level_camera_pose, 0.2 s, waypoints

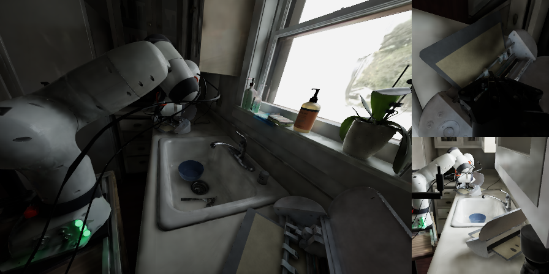R -249 368 1013, -21 82 54, -28 -58 77, 0. Camera 441, 5 42 91, 99 -11 0
R438592503479582554472442577000

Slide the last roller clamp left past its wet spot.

R438592503480582554472443577000
